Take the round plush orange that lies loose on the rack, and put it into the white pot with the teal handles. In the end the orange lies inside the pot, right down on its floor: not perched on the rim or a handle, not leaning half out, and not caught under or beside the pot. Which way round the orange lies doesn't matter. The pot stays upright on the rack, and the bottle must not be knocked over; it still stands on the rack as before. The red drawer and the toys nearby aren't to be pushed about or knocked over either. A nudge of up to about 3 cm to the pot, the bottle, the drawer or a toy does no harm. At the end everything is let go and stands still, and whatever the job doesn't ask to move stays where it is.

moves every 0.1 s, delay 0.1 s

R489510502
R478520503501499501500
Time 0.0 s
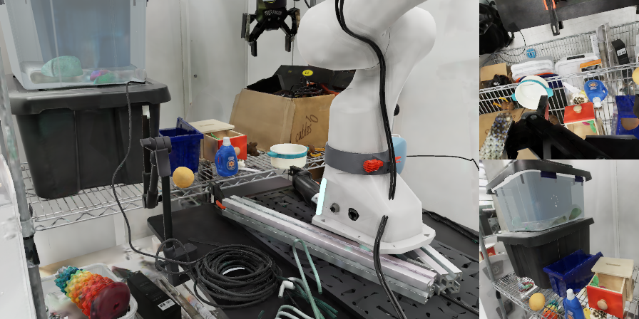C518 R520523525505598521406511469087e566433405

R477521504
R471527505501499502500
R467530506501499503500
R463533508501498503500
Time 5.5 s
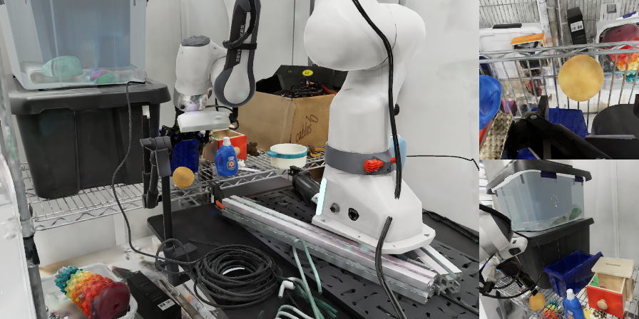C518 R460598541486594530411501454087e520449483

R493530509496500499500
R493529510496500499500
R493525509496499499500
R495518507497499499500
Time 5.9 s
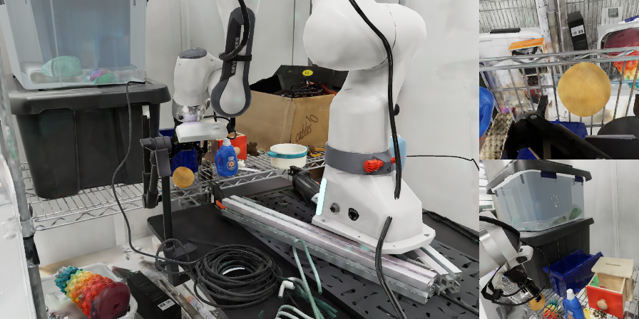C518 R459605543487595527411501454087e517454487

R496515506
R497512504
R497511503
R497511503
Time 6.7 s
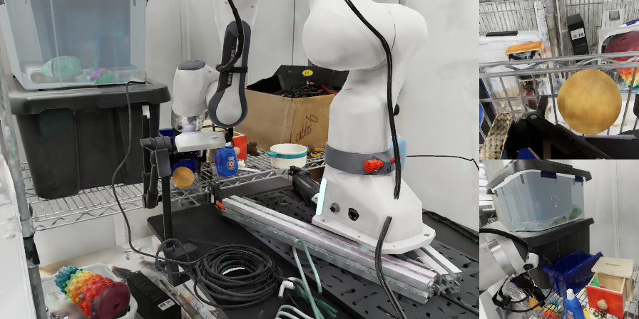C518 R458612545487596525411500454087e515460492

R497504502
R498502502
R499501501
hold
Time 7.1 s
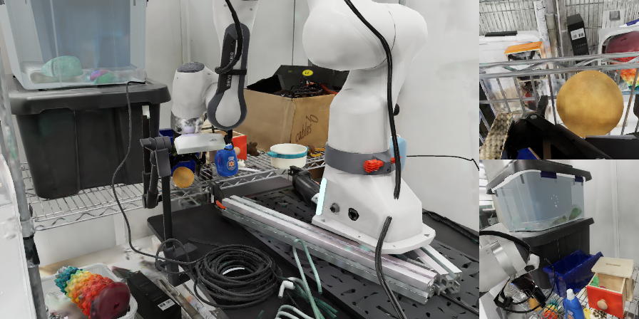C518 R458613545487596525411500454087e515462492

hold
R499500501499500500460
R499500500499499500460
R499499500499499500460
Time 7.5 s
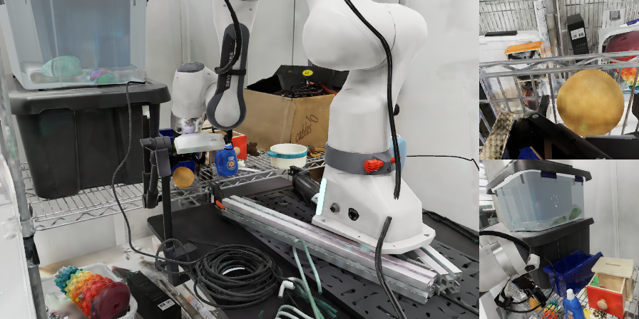C518 R458613546487596525411500454080e515462492

R499499499499500500460
R499499498499500500460
R500499498499500500460
R501490497499500500460
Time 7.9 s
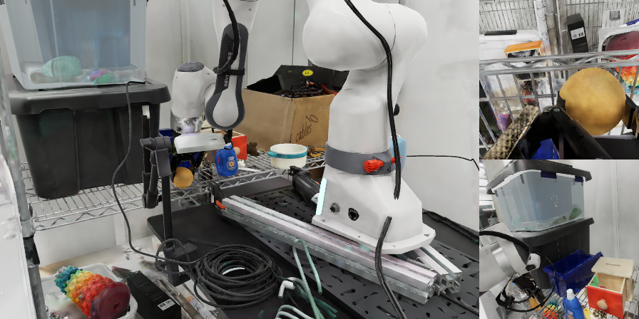C518 R457613546487596525412500453055e515462493

R503481496499500500460
R508464495500501499460
R514447494
R525432495500501496490
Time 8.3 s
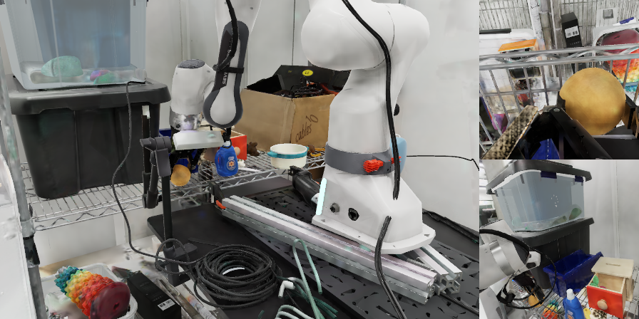C518 R455610546484596524412497453055e518460493

R535422495500501495490
R534439494500500495490
R545444497498500494490
R552449499496500493490
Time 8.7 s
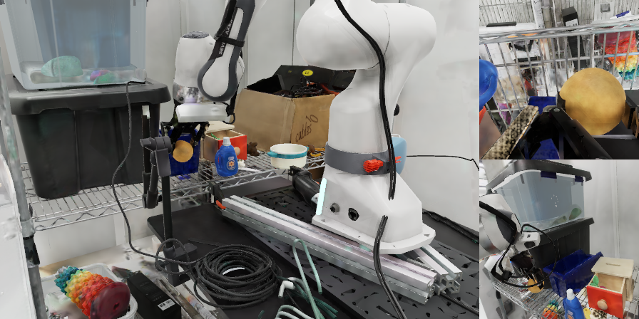C518 R460590549484596524412497454055e531447487

R555456504495500493490
R556461508496499493490
R555467509496499493490
R541478501497499494490
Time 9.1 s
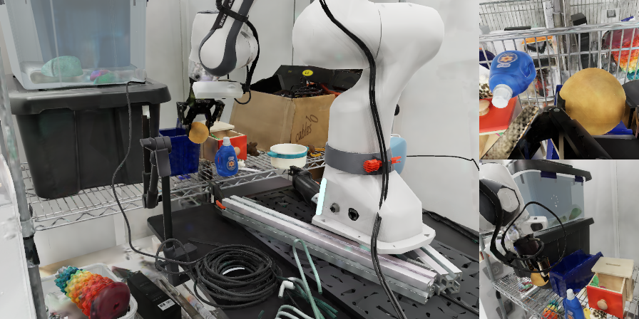C518 R473578555486597519411497454055e541441482

R539483502496500494490
R540485503496500494490
R544484508495500493490
R536486506496500494490
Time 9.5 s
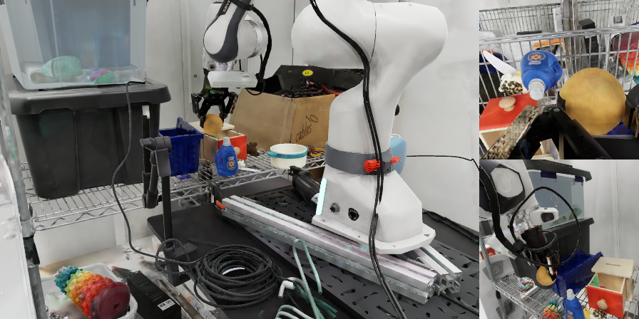C518 R481575558488598516412497453055e546438480

R537487509496500494490
R537488512495500494490
R542488516494500494490
R533489512495500495490
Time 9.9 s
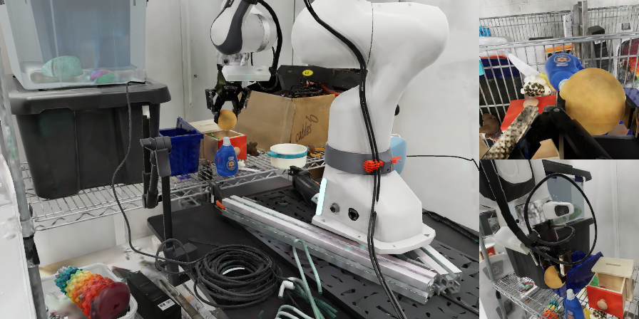C518 R491573562491599513412498453055e549437479

R533491514495500495490
R534494514495500495490
R538495518494500495490
R530497514495500496490
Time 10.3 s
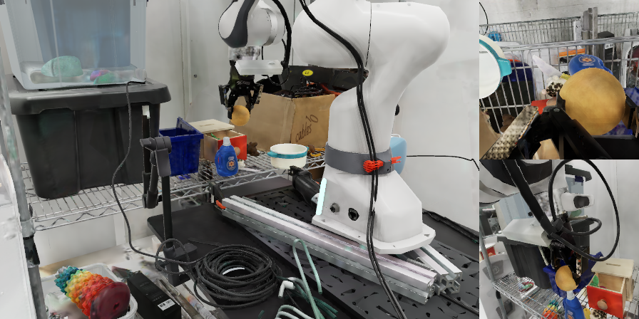C518 R501571568494599510412499453055e552438479

R532501517494500496490
R533504518494500496490
R538505522493500496490
R529504518495501497490
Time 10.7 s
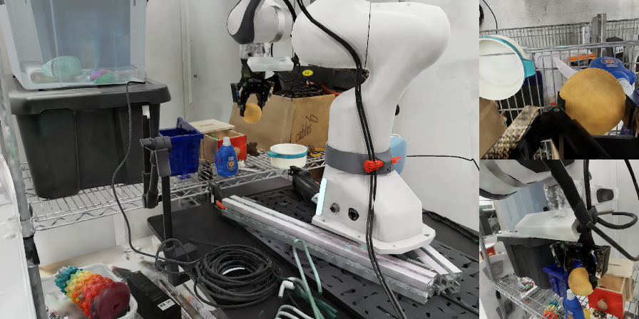C518 R511570574496600507412500453055e554439481

R531507520495501497490
R532509520495500497490
R537510523495500496490
R530508518495500497490
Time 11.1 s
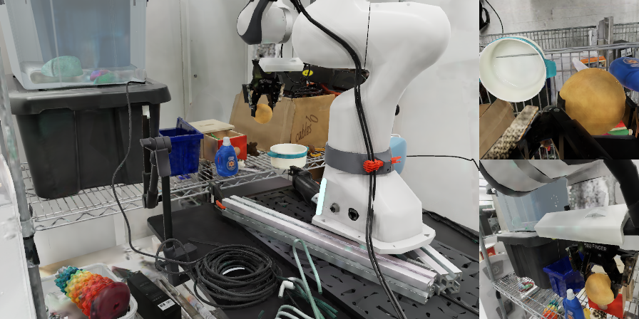C518 R520572580497600504412499453055e557442486

R531511520496500497490
R532514521497500497490
R536518524497500496490
R529514518498500496490
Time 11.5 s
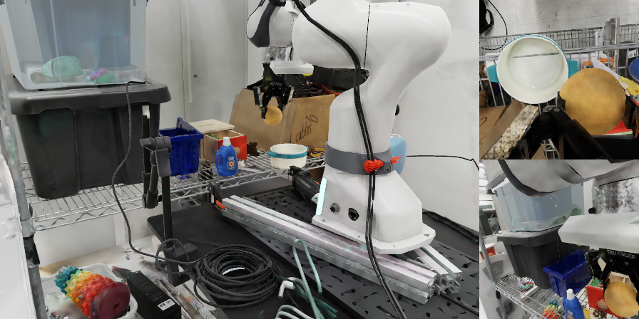C518 R528576586497600502411498454055e560446490

R528519518498499496490
R525521516498499496490
R524522516498499496490
R522521515498499496490
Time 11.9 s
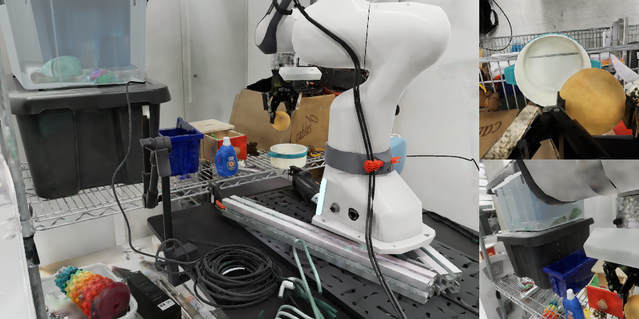C518 R536582591497600501411498454055e563451495

R517515512499500496490
R513513509499500497490
R510512507499499496490
R509511506500499496490
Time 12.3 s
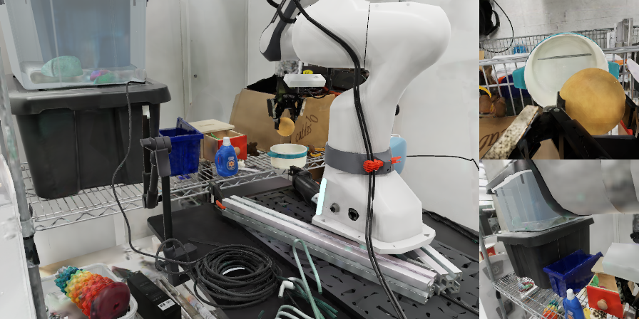C518 R539587594497600500411497454055e565455499

R509511505500499496490
R508510505500499496490
R508510505500499496490
R508510506501499496490
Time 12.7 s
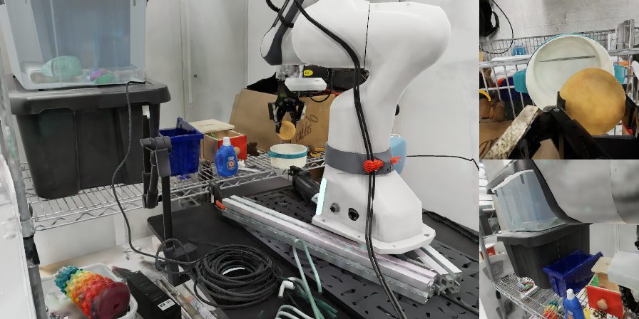C518 R540589594497600499411497454055e565457500

R507509506501499496490
R506506506501500496490
R505503506501500496490
R505501505501499496490
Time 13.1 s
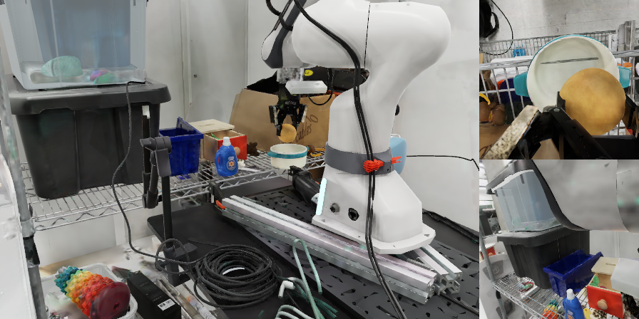C518 R540592594497600499411497454055e566458501

R505500505501499496490
R505500504501499496490
R504500503501500497490
R503501501
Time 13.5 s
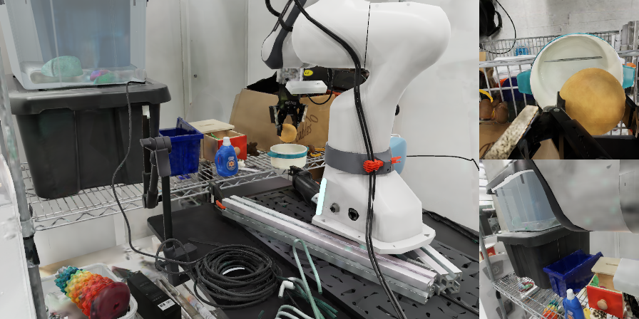C518 R541592595499600499412499453055e565459501

R502500500
R501500500
hold
hold
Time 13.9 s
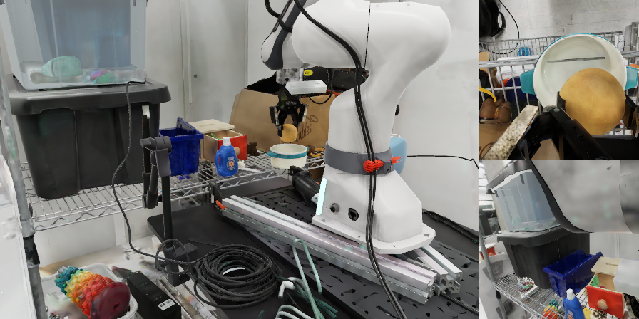C518 R542592595500600500412500453055e565459502

hold
R501514500
R501527500
R501527500
